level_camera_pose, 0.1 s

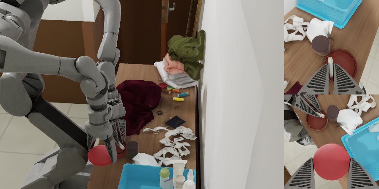R -155 1108 1126, 0 100 1, 81 0 -58, 109. L -99 1226 1321, 18 91 -38, -91 0 -42, 12. Camera 1261, 0 59 81, 100 0 0
R461777531500600501581500442109 L475806580518591462409500458012

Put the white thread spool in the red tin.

R461777532500600501581500442084 L476806580518591462409500458025
